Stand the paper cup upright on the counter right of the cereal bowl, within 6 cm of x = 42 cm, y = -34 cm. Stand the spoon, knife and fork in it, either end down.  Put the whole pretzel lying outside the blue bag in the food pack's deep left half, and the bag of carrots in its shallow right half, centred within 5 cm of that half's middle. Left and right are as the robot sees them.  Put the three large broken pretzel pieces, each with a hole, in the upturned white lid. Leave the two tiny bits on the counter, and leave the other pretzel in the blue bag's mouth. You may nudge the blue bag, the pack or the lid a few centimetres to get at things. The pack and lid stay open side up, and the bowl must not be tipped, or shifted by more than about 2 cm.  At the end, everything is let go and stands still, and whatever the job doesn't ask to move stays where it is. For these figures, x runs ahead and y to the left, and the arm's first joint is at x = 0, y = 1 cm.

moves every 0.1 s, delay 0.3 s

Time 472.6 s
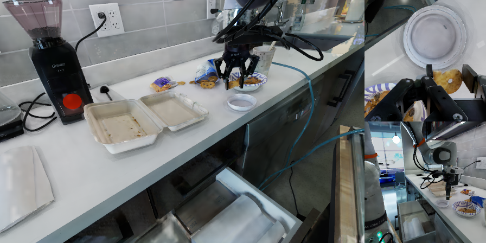C533 R540564388501600498400501495041e606429322

R504508490502503501490
R501507493502502502490
R500506494
R500507494
R500508494
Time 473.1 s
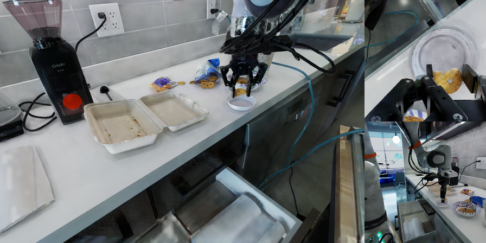C533 R542569384501600498400501499041e608429320

R500509495
R499509495
R498507496
R497505497
R496504498
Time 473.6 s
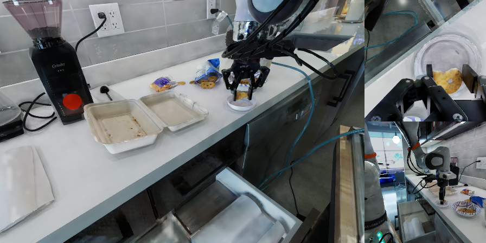C533 R543571383500600499400500499041e607429320

R496503499
R497502499
hold
hold
R502500502
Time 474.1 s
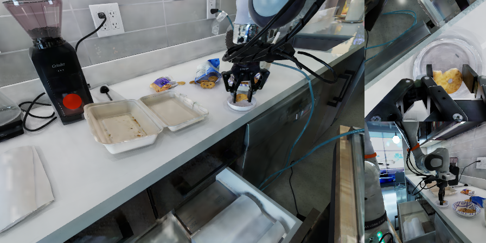C533 R542572382500600500400500499041e607429320

R502500502
R502500502
hold
hold
hold
hold
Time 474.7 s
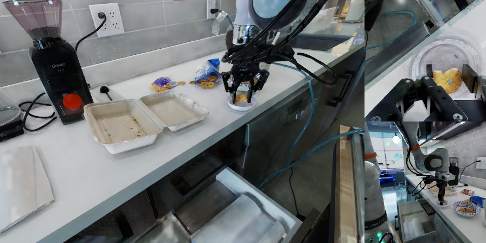C533 R543572382499600500400499500041e607429320

R500500500500500499514
R500500500500500499509
R501500500500500499509
hold
hold
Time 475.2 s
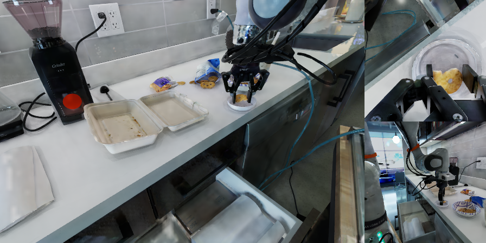C533 R542572382499600500400499500046e607429320

hold
hold
hold
hold
hold
hold
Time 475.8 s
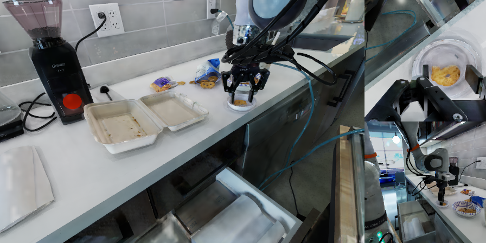C533 R543572382500600500400500500050e607429320

R500488500
R500477500
R495463510500500500530
R491451520500500501530
R486458531500500501527
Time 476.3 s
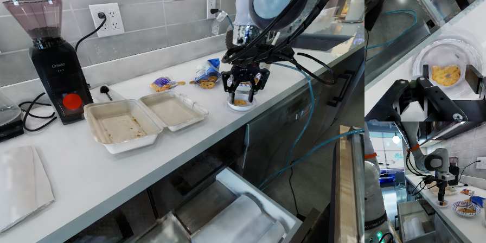C533 R542570382501600500400501500051e607429319

R483470539500499501519
R481484542499498500511
R480494545
R478500547498497499500
R477502548498497499500
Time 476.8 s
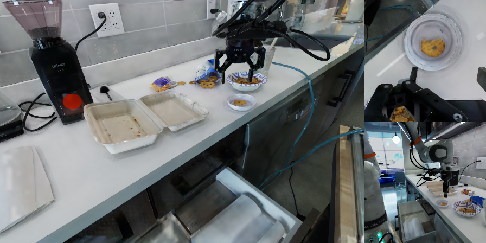C533 R538558392499600502400499502080e608429319

R476502549498497499500
R475501549498497499500
R475500549498497499500
R476499546498497500500
R479500541498497500500
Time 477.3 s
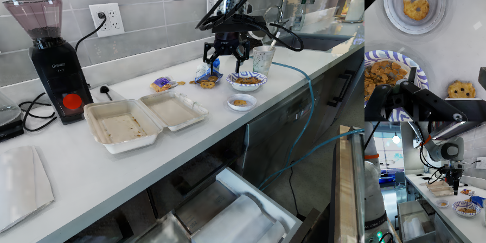C533 R530557409500600502400500502080e600432331

R482500534498497500500
R485500528498497499500
R487500522498497499500
R490500515498497500500
R492500512499497500500
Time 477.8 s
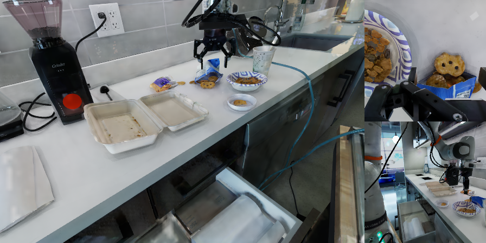C533 R524557422500600501400500503080e594436339

R494499511499496500500
R494499510499496500500
R494498511499496500500
R494499511498497500500
R494499510498497499500
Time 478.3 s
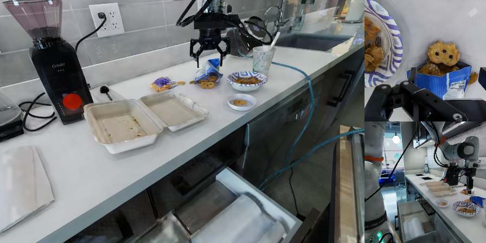C533 R522557426500600501400500503080e592438343

R495500508498497500500
R496500505499497500500
R497500503499497500500
R498499501499497500500
R498499501499497500500
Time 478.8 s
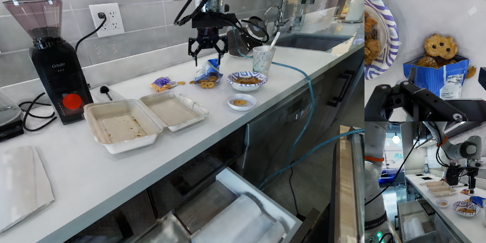C533 R520557429500600501400500503080e591440345

R498499500499497500500
R498499500499497500500
R498500499
R497500499
R497500498
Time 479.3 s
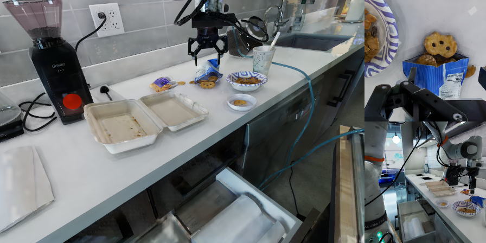C533 R521556430500600501400500500080e590440345

R497500498
R498500498
hold
hold
hold
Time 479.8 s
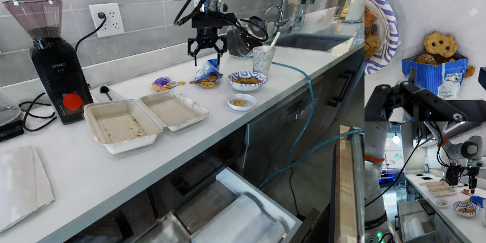C533 R520556430500600500400500499080e590440345

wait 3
R500510494500505500500
R501519489500509500500
R501532483500515500500
R501542480501519500500
R500536484502516501500
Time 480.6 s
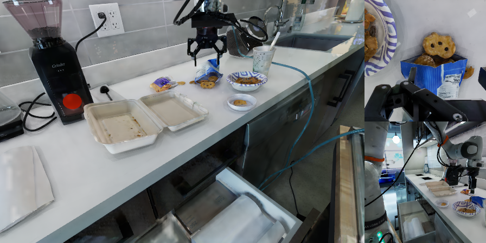C533 R520559428500600499400500503080e589441346

R500534489503512501500
R500531494503509501500
R500525498503507502500
R499521499503505502500
R499515500503504502500
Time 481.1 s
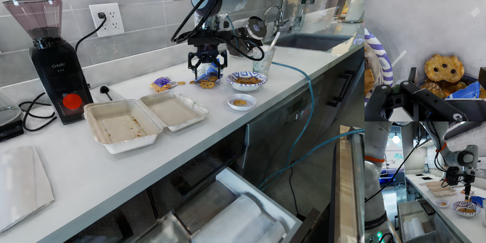C533 R520571423501600498401502517080e587443347

R499511500503503501500
R499508500502503501500
R498506500503503501500
R498505500503503502460
R498503501503503502460
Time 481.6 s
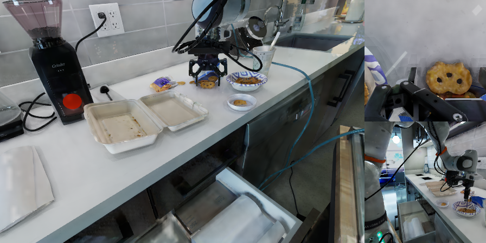C533 R521576423501600498402502518080e585444349

R498503500503503502460
R499503500502503501460
R501504499502502501460
R501504499502502501460
R501504499502501501460
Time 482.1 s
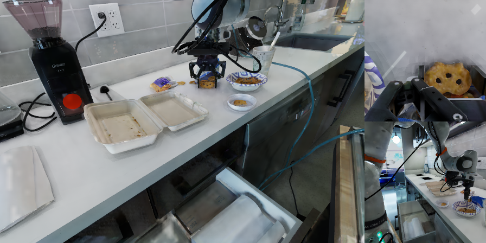C533 R520576423501600498402501519060e585444349

R502504498
R502504498
R502504498
R502504498
R501497496
